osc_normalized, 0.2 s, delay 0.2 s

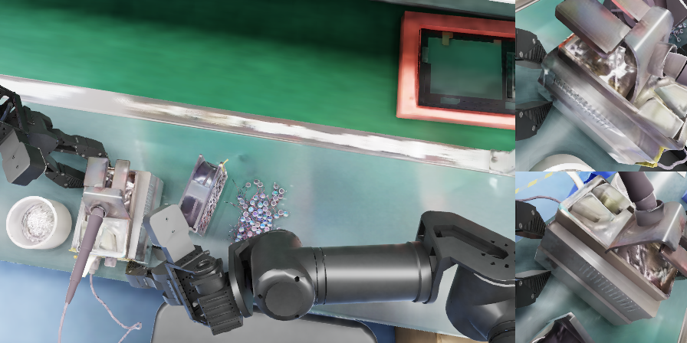R 209 239 31, 9 60 -80, 66 -64 -40, 41. L 350 362 30, -8 -50 -86, -68 66 -32, 41. Camera 203 43 924, 21 3 -98, 16 -99 0

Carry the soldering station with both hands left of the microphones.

[-0.023, -0.017, 0.014, 0.000, 0.000, 0.000, 0.00, 0.023, 0.019, 0.010, 0.000, 0.000, 0.000, 0.01]
